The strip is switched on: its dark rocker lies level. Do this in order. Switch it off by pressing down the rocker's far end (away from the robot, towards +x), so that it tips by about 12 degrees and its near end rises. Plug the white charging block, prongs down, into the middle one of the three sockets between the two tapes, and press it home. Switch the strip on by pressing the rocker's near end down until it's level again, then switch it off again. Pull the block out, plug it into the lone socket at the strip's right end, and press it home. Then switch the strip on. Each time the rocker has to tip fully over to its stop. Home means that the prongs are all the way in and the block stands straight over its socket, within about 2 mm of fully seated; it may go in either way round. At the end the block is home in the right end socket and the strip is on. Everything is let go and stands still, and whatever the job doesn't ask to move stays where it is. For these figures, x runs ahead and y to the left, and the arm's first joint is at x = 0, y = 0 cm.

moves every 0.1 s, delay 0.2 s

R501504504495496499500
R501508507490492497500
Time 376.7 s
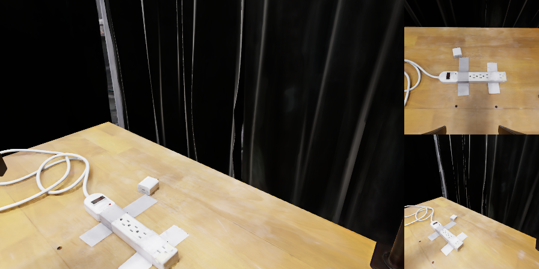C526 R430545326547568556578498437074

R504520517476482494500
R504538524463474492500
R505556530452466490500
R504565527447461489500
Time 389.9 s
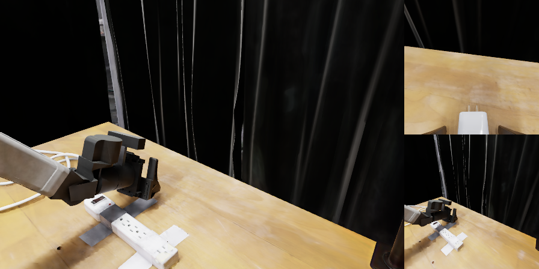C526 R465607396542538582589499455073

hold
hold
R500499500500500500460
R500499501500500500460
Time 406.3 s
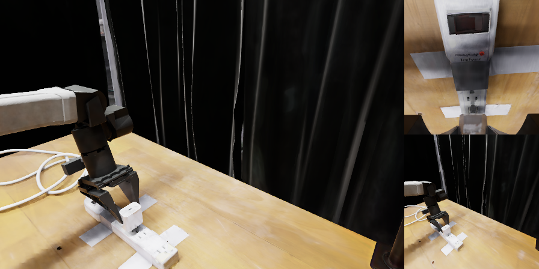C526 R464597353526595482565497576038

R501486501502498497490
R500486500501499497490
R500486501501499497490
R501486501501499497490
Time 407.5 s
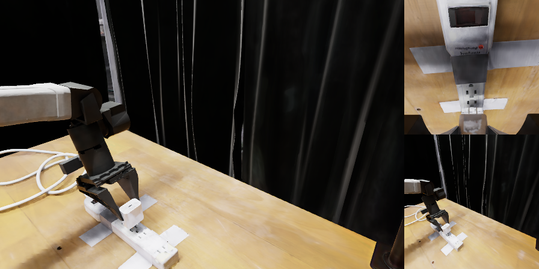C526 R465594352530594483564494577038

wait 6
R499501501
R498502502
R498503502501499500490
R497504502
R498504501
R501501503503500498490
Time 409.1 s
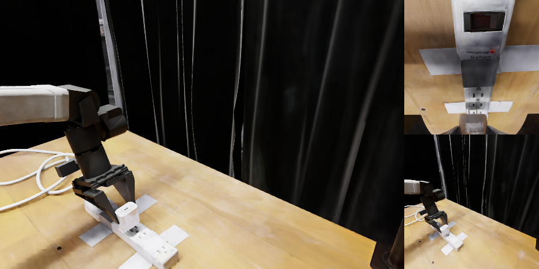C526 R463595351528594481563497578038

R502499503
hold
hold
hold
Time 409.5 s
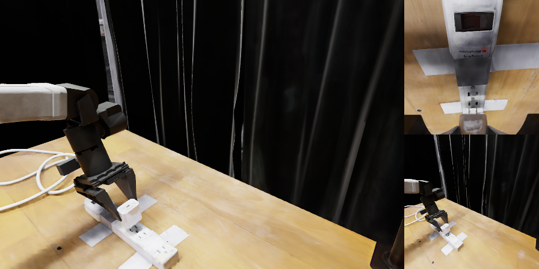C526 R464594353531594485562493578038

R499502499
R499502498
R499502498
R499502498
hold
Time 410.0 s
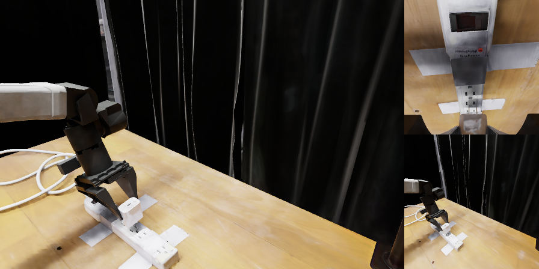C526 R464594353531594485562491578038

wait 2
R498512497497500502490
R497524495495500504490
R497524495495500503490
R497523496495500503490
R497523496495500503490
R497522496495500503490
R497522496495500503490
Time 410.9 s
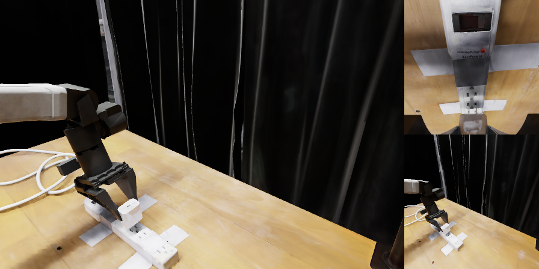C526 R464594353531594485562492578038

R497522496495500503490
R498520496496500503490
R498514497497501502490
R497511497497501503490
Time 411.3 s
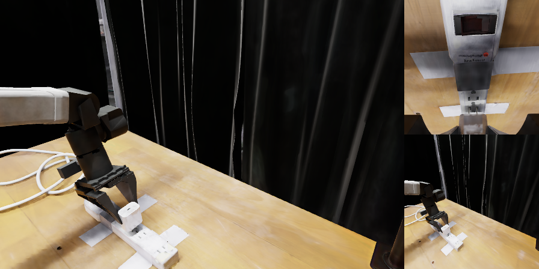C526 R464597353530594483562494578038

R497510497497501503490
R497510497498501502490
R497510497
R497510497
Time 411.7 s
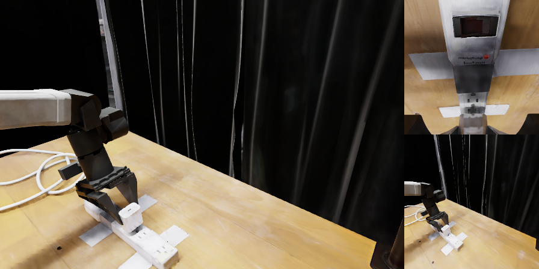C526 R464597353530594482562495578038

R497514496498501504490
R496518497497501505490
R495525496496501508490
R493532496496502511490
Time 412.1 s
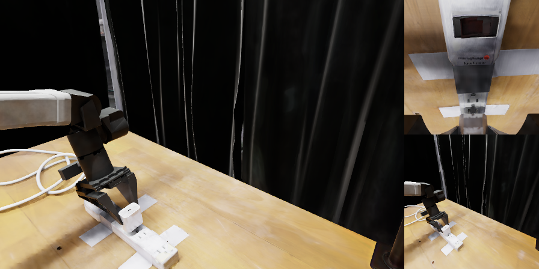C526 R464597353531593482562495578038

R492536495497502512490
R490539494497502512490
R488542494498502512490
R487545494498502513490
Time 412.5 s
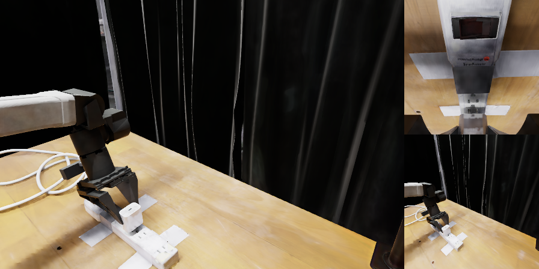C526 R464597353529593479562498578038

R486547493498502514490
R484550493498502515490
R483549492498502516490
R481546492499503516490
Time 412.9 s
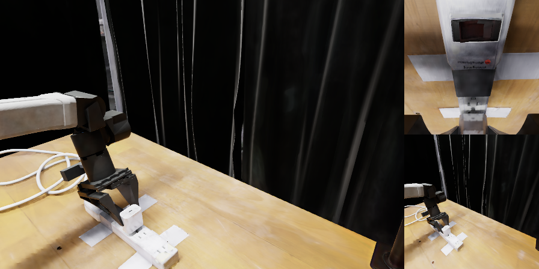C526 R464599353529593478562499579038

R480549491498503517490
R478552491498503518490
R477555490498503519490
R475559490498503520490
R471565488497504522490
R468571488497504524490
R469569489498504524490
R469569488497504524490
R479545493499503516490
R489522498501502509490
R494509499502501506490
R499496501503501502490
R499497501503501502490
R499498501503501502490
R499498501503501502490
R499498501503501502490
R499498501503501502490
R499498501503501502490
R499498501503501502490
R499498501503501502490
R499498501503501502529
R499498501503501502529
R498498501503501502528
R501495500502501501508
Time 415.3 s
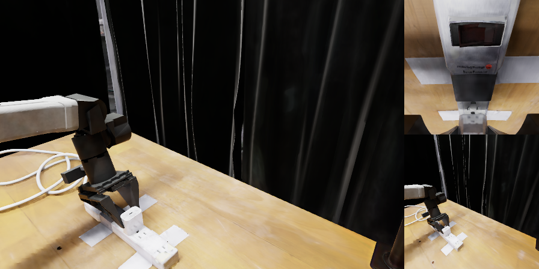C526 R463601353528593478562500579048

R503491501503501499500
R505489501503501498500
R505489501502501498500
R505489501502501498500
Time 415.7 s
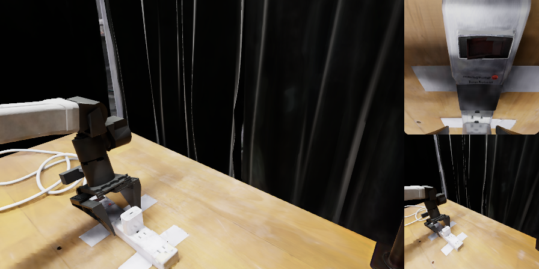C526 R462603353524595478562502579066

R503488503503501497500
R501489503502500497500
R495485507503500497500
R491479511505499495500
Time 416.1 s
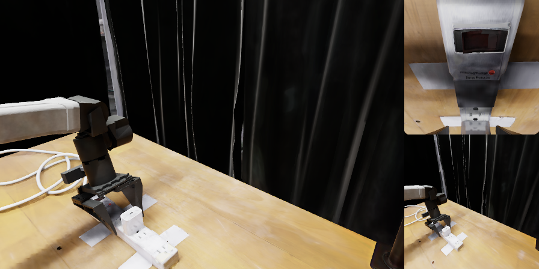C526 R463602353525595479562501578066

R475472520506495495500
R462467528507492494500
R443468538506486494500
R429474540505483496500
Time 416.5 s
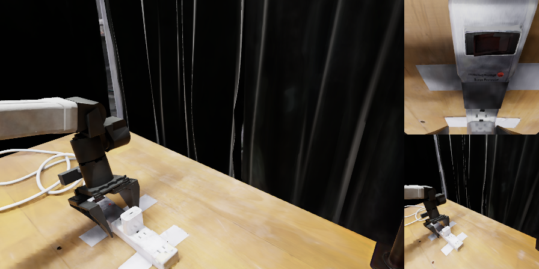C526 R460602352525594478563502578066

R442486533504485496500
R461496523504490496500
R483499515505496496500
R497498508505500496500
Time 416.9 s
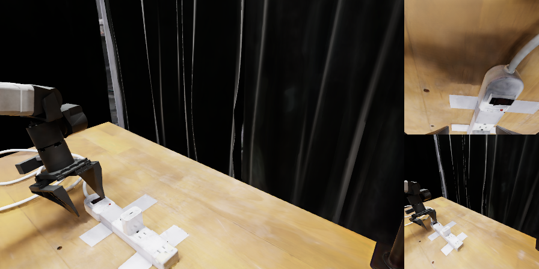C526 R438598362528594484547501588066

R500493509505500496500
R499491508505500496500
R498491507504500497500
R497492507503499497500
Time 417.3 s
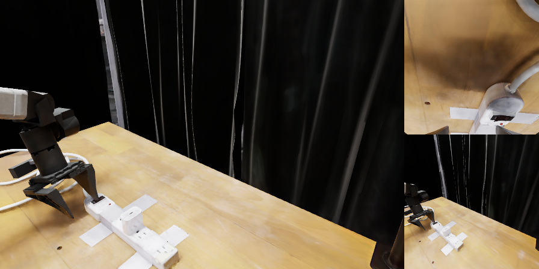C526 R435600364529594485546500589066

R495492507503499497500
R493493507503499497500
R495493507503499497500
R496493506503499497500
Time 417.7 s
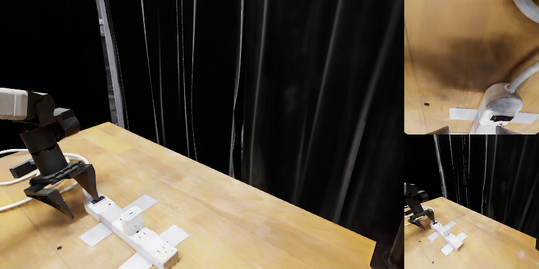C526 R435601364529595485547499588066

R496493506502499497500
R496493506502499497500
R496492506502498497500
R496492506502498497500
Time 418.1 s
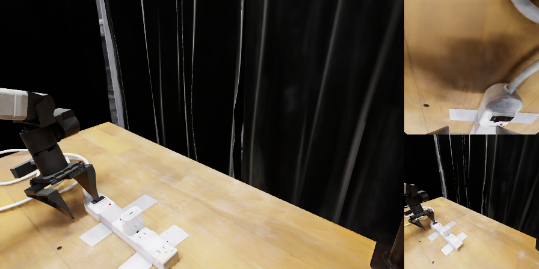C526 R435601364529595486548499588066

R497492506502498497500
R499492504502499498500
R502492502
R503493500
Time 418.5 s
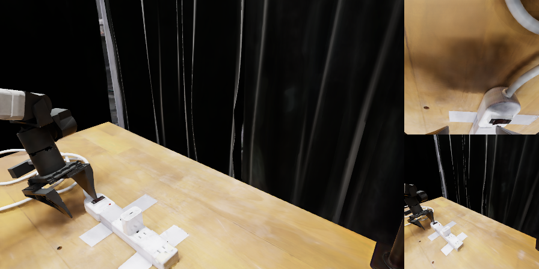C526 R434601365530594486546498589066

R502495500
R501498499
hold
R500502499
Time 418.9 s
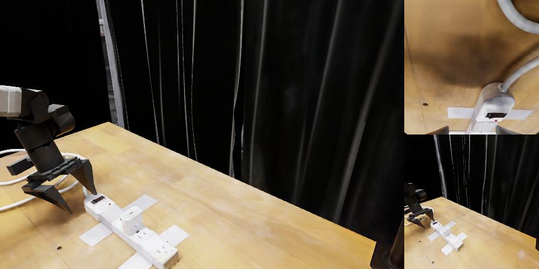C526 R434599366532594488546496589066

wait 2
R499509498498500501500
R499516496496500501500
R498522494494500502500
R498529492493500502500
R497534491492500502500
R497539489490500503500
R497538490491500503500
R497533491492500503500
R498526493494500502500
